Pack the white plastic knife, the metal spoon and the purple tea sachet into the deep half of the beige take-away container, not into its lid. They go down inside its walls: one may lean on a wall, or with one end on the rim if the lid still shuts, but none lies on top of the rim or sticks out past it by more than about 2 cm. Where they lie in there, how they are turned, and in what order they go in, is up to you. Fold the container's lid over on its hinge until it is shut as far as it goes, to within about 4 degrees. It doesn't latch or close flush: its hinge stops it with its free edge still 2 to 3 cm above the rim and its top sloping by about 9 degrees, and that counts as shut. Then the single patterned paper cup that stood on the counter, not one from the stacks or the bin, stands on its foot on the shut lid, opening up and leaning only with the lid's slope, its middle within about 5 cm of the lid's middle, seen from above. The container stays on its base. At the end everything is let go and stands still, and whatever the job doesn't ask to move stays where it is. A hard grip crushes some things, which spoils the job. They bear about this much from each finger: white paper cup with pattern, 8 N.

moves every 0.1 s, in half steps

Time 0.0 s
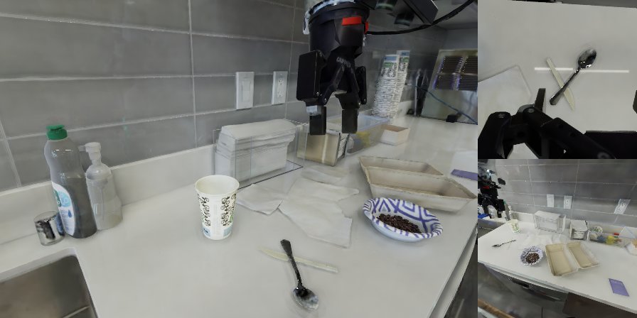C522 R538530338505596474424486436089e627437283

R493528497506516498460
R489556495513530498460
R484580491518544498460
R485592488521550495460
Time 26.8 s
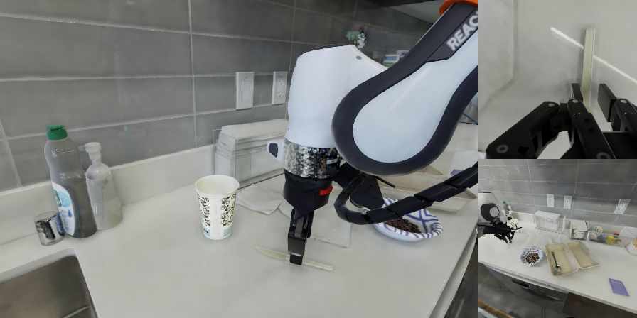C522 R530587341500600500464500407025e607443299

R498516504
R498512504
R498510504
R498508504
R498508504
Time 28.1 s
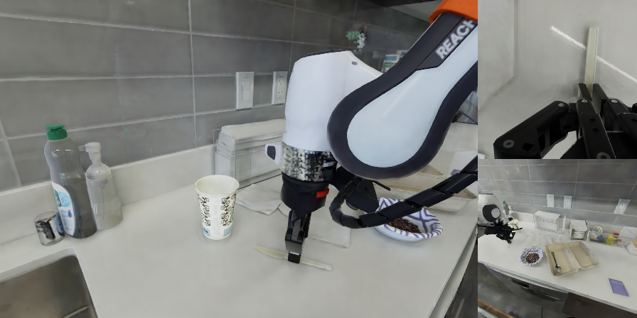C522 R530588342499600500464500407011e606444300

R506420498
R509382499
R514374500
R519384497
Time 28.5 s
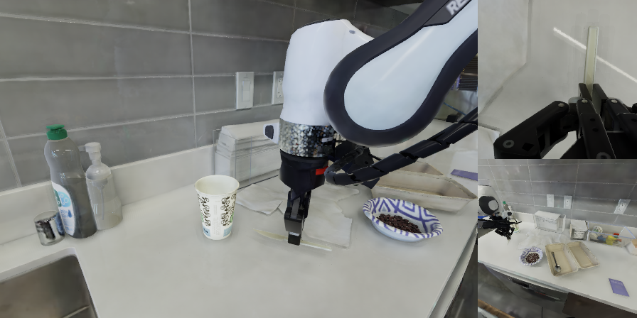C522 R529578344501600501464501407011e610442296

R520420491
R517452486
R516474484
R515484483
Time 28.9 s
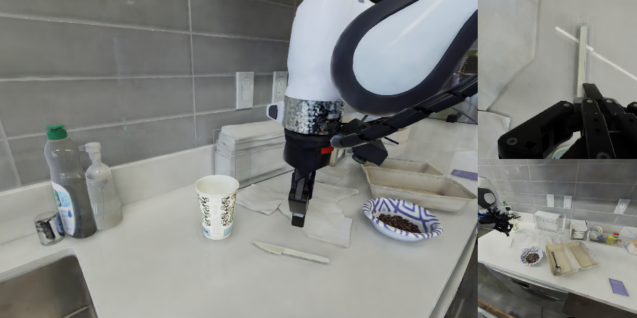C522 R530571345500600502464502407002e615440293

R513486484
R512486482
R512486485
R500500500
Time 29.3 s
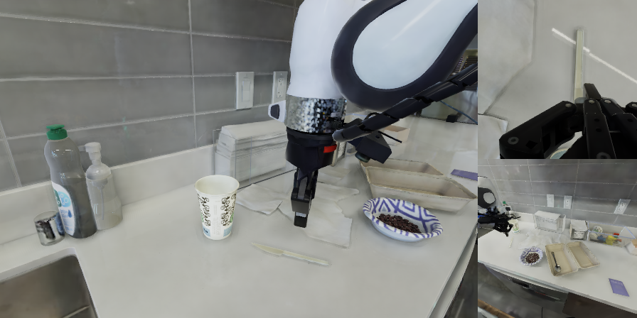C522 R531570344500600500464500407000e615440292

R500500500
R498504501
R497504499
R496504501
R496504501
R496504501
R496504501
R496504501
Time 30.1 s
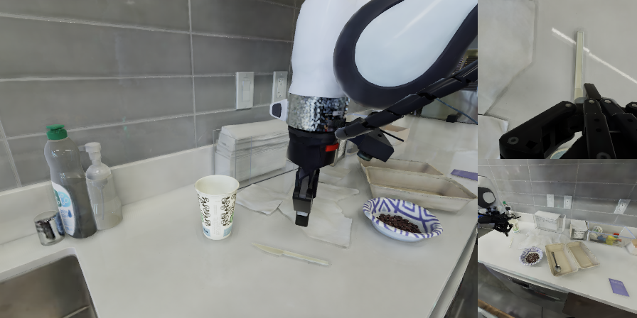C522 R531570344500600500464500407000e616440292

R496504501
R489532502500500500524
R483558504500498500524
R478576507500498500522
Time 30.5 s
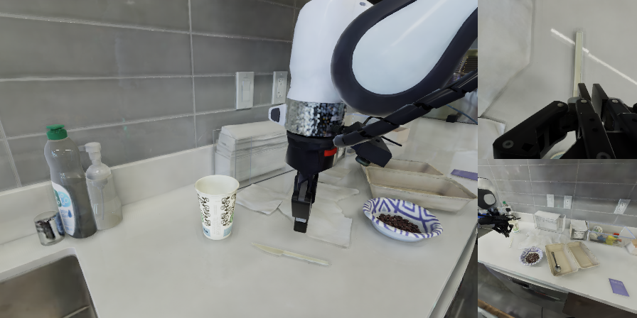C522 R531573343500600499465499407016e614440293

R480566509502498499512
R482560512
R483548514
R482538517506498501500
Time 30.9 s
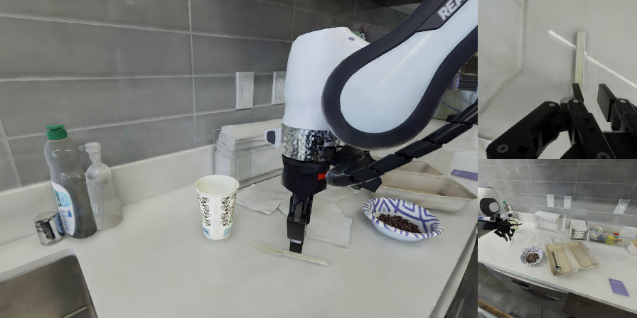C522 R530582343501600498465498406024e609443298

R484534516506498501500
R486530515
R487526516
R488524515
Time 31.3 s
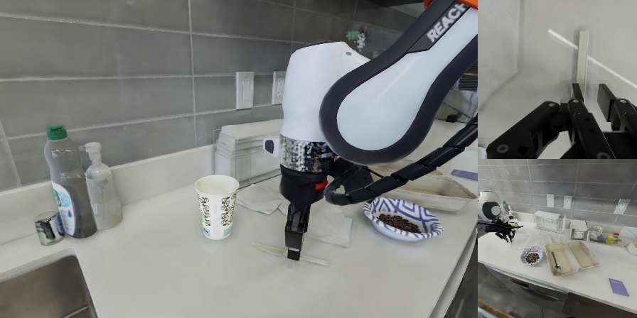C522 R529586343500600498466498406024e606444300

R488522515
R488518515
R488516515
R490514517
